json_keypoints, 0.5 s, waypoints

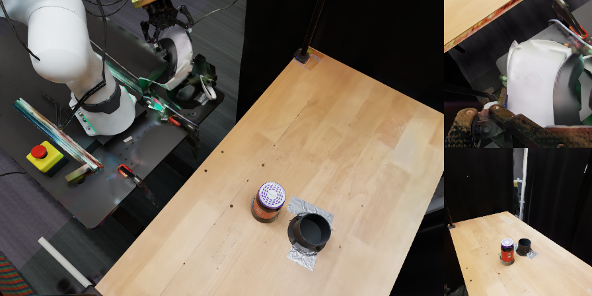R 39 268 154, 53 -10 -84, -46 -87 -19, 87. Camera 591 -141 795, -30 34 -89, 75 67 0
{"arm": {"points": [-24.0, 279.3, 255.6, 63.8, 314.2, 164.2, 14.5, 221.0, 144.2]}}

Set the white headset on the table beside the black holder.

{"arm": {"points": [-26.4, 272.8, 242.9, 68.0, 317.9, 163.2, 19.8, 228.3, 128.1]}}
